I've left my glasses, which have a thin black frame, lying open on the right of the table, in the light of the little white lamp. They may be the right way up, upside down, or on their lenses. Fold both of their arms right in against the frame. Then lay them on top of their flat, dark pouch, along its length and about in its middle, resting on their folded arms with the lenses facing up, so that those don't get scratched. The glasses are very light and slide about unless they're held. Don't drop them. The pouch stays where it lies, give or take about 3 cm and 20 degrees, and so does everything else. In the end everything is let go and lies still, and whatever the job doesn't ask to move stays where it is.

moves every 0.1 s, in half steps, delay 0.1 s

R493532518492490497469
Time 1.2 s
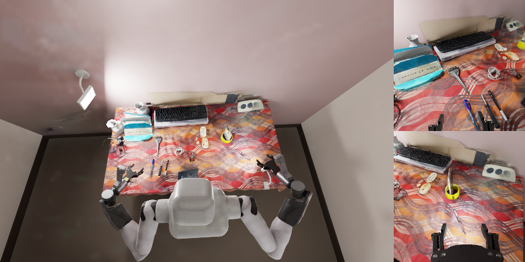C568 R603756311466559573591500542071e597746196 L395786302531559574592500462070e425758189

R485562535482480493470
R476594554472470490479e596438561
R470610566468466488495e609424590
R467624565464462487500
R467624565464460487500
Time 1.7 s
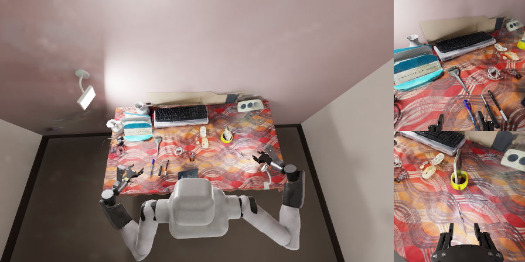C568 R598776323458574552580504560041e613735210 L395786302531559574592500462070e425758189

R469616564468466488500
R471608558473472488500
R477584538483482490500
R486564523492490491500
R492534508496496495500
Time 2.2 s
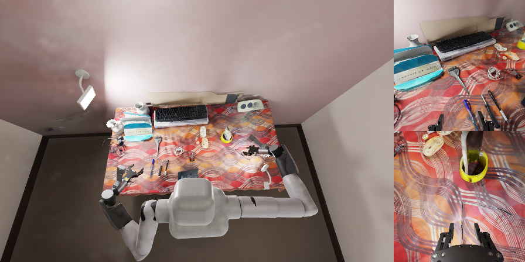C568 R590800336454585525565513575041e628716244 L395786302531559574592500462070e425758189

R503516497
R504504498
hold
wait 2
R490526502
R477550503500498500500
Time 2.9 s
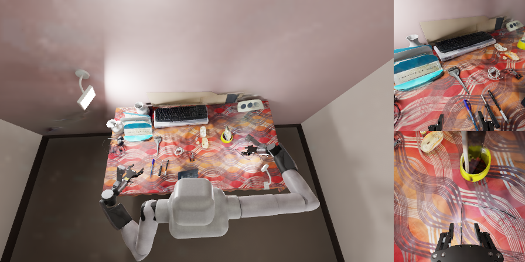C568 R589805337455586524564513576041e627710251 L395786302531559574592500462070e425758189

R477558497
R480556498
R484542498
R488530498
R494514501
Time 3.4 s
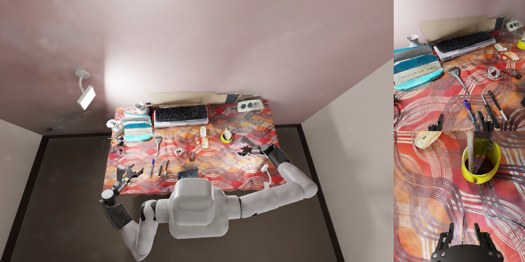C568 R584816338455586523563513576041e624704264 L395786302531559574592500462070e425758189

R498504501
hold
hold
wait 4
R500500500500500500460
R500500500500500500460
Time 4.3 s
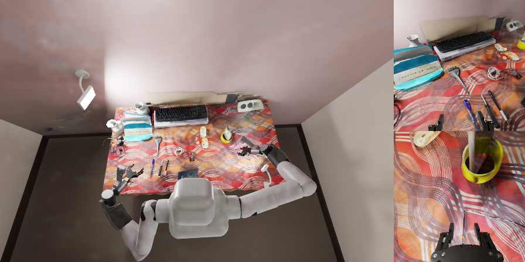C568 R583817338455587522563513576035e624704266 L395786302531559574592500462070e425758189

R500500500500500500472
R500500500500500500492
R500500500500500500495
R500500500500500500495
R500500500500500500495
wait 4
R497468499501502502495 L535492511498512496500
R497436499503502503495 L569486522497526493500
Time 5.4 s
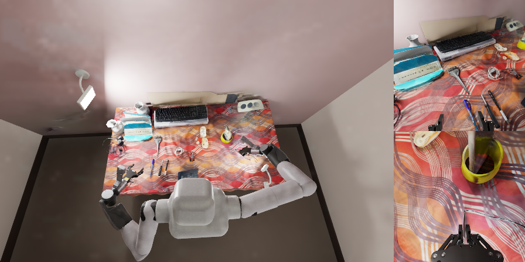C568 R583816338455587522563513576006e624706263 L396786302532560574592499461070e423758189

R482418504518512516495 L605474535496538491500e426470510
R471416504529524527495 L622470541494540492500e410462519
R462424499533530536495 L633474536492542492500
R459424505536532539495 L633470536494540492500
R459436500536530537495 L632462538497534493500e424484561
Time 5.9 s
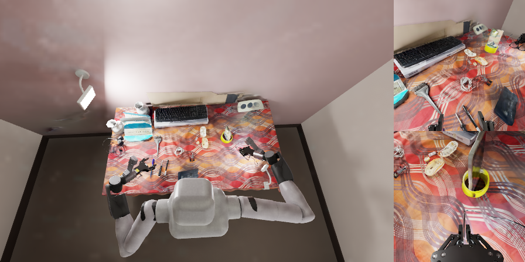C568 R579799338447572544573512568006e625725234 L423780311557559557575489435070e408753196

R453440497534530538495 L634460538499530494500e426484571
R443440499530530539495 L634464531498526496500
R436436504530530539495 L634460533498524496500
R426434506528528540495 L635452535501520497500
R423430508529526542496 L633450534504516498500
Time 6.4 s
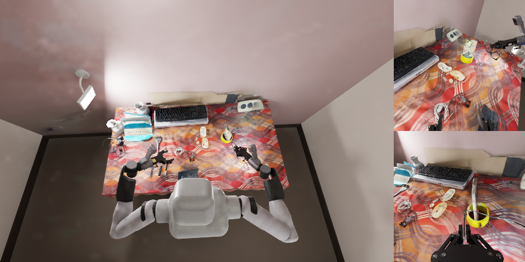C568 R566783339446536576584520551006e611743211 L456772320571557541559483421070e395754216

R418428512529526542496 L634448531503514497500
R417428514529528542496 L636446532503512497500
R412424514529526542496 L639444533505512496500e551544642
R413424516527524543496 L640444531505512496500e524498646
R419430515526522541496 L628472534504508498500
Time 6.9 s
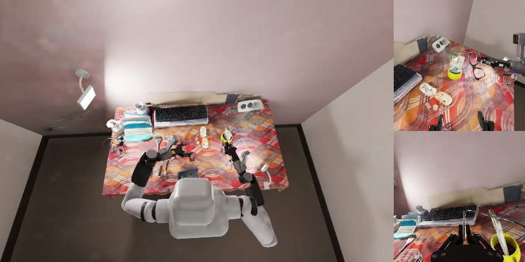C568 R547766343461498592585538537005e591759204 L489760328576555535551482416070e401764246

R424434516525520537496 L617500538503506503500
R438448514517516530496 L596514526500506500500
R450458511515512524496 L567520519
R475476507508506514496 L532516512e504492520
R489492505502502506496 L512506503e491488510
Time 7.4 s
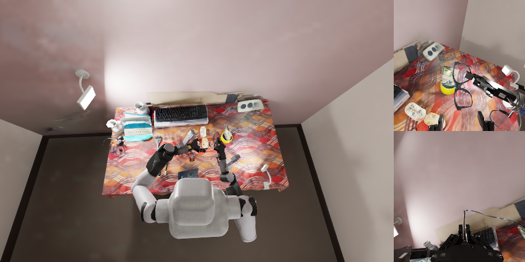C568 R532753346478474594578553533005e571770206 L512761335577554533548483414070e410765266

L497502503
hold
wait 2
L527518512501496502500
L558536523503494501500
L568538516e536508523
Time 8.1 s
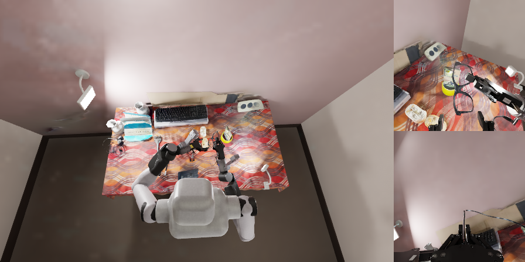C568 R532752346479473594578554533005e569771207 L515764338576555535551485415070e411765268

L554534514e520496526
L526518510
L510506502
hold
hold
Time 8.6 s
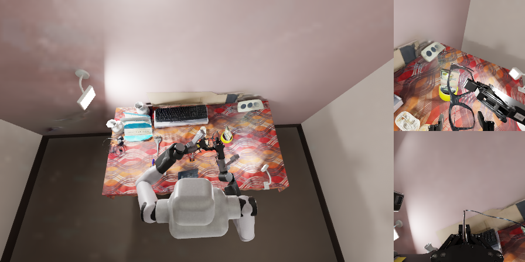C568 R532752346479473594578554533005e569771207 L524770340576555535551484415070e416765272

hold
L502498499500498500469
L502498499500498500469
L501498497500500500480
L500500500500500500486
L500500500500500500486
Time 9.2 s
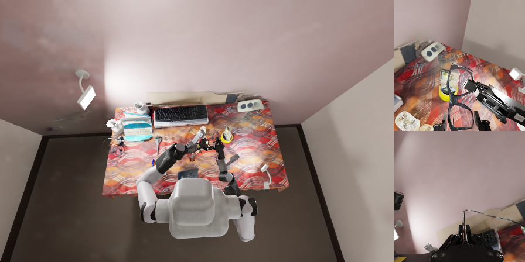C568 R532752346480473594578554533005e569771207 L524770340576555536551484416055e416766272

L500500500500500500486
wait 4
R499500498500500500514
R499500498500500500514
R500500500500500500511
hold
hold
hold
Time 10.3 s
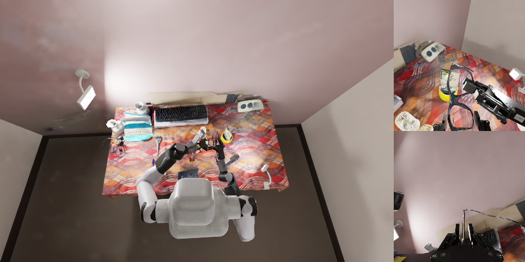C568 R532752346479473594578554532017e570771206 L524769340576555536551484415055e416766272

hold
R508510473
R516520443501498497500
R525544457507496475500
R532560484515494454500
R523568499517492444500
R513564499518492442500
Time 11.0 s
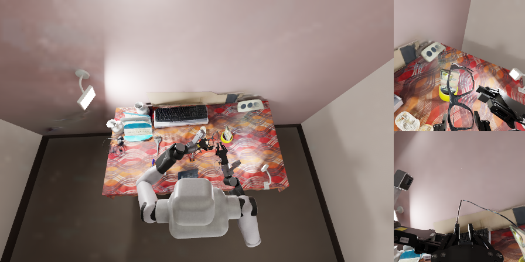C568 R536760338470470591586534539017e576766202 L524769340576555536551484415055e416766272

R502556499519492444500
R498554501520492446500
R490550502522492445500
R489550505522492445500
R486546508520492446500
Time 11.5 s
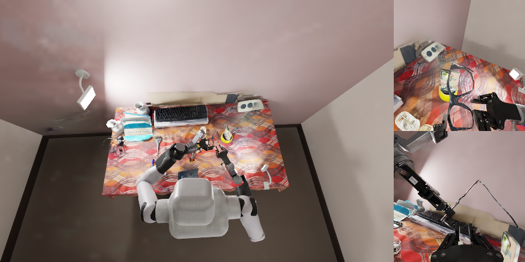C568 R534774337449475582586480547017e582768208 L524769340576555536551484415055e416766272

R483544512520492446500
R481538517521492447500
R479536522521492447500
R478528529520492450500
R476522535519494454500
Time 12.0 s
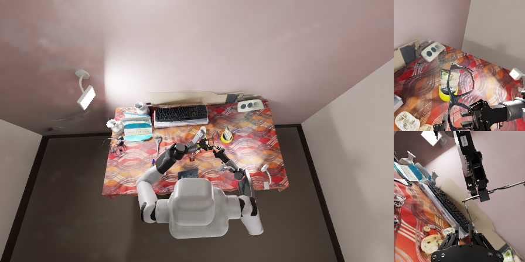C568 R528786340433491573559434546017e582771215 L524769340576555536551484415055e416766272

R480512535515496465500
R483506531511496476500
R490502517507498486500
R499500507
hold
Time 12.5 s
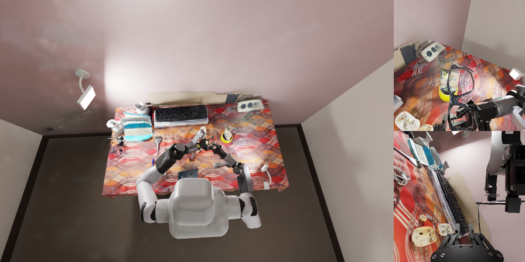C568 R524789346429500571540417540017e582774222 L524769340576555536551484415055e416766272

hold
hold
R511478510499504503483
R521458519497508503483
R526440519500506500491
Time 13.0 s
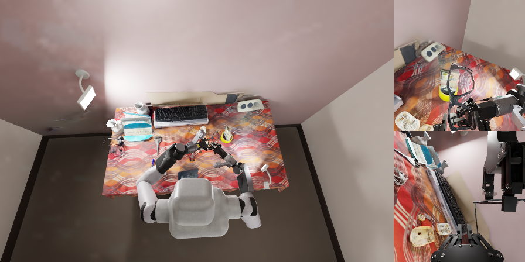C568 R525787348431500572541418540005e582774222 L524769340576555536551484415055e416766272

R525438517
R515434513
R502432510
R490442502
R487456499
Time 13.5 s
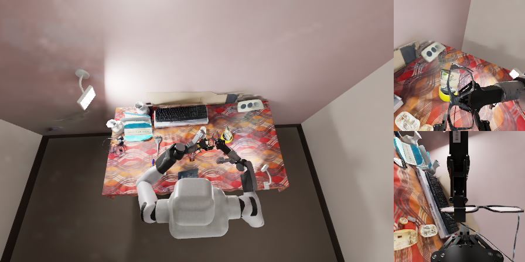C568 R529772351432500574542418539000e586773224 L524769340576555536551484415055e416766272

R486470497
R486474497
R488480497
R487484495
R492490497
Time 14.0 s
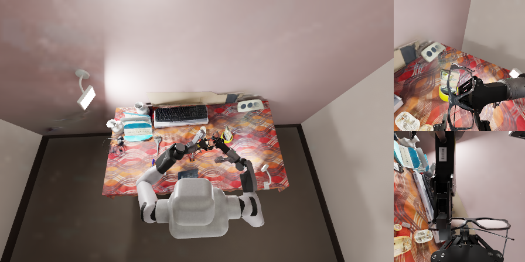C568 R526765351432500574542418539000e586773224 L524769340576555536551484415055e416766272

R495496498
R528484494
R560468492
R582446499
R585434505
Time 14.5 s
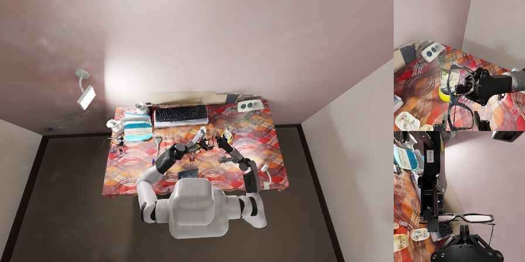C568 R533760350432500573543419539000e590771224 L524769340576555536551484415055e416766272

R564432531
R544440555
R517472554
R496502541
R477538517
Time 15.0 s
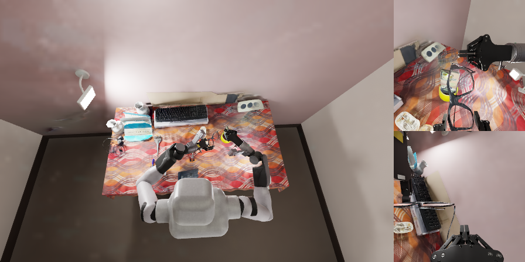C568 R544749359432500574542418539000e598768232 L524769340576555536551484415055e416766272

R472552497
R459558485
R449554483
R446532480
R449514478
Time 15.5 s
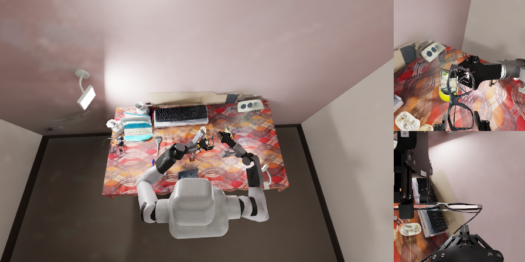C568 R536759359433500574541417538000e593771231 L524769340576555536551484416055e416766272

R462502484
R472498486
R478496490e482508493
R481494491e482508495
R489496494
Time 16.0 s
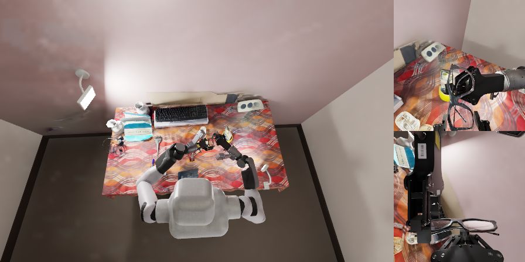C568 R527761355432500574542418539000e589773228 L524769340576555536551484416055e416766272

R494498496
R525508483
R553514466
R564520466
R559522470
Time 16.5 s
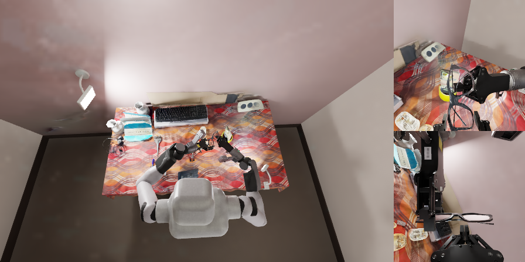C568 R531761352432499573542418538000e589771225 L524769340576555536551484415055e416766272

R534514483
R513508494
hold
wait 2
R527492497 L485530491497496512490
R550484494 L468558481493492525490
